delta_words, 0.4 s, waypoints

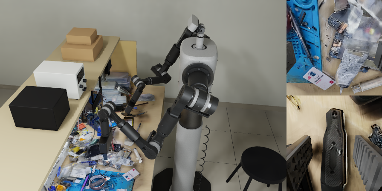R -127 1297 1661, -41 91 10, 27 1 96, 42. L -209 1196 1155, 1 100 -2, 14 2 99, 80. Camera 1314, 0 56 83, 100 0 0

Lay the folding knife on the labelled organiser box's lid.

R close 42 L tipaway 0
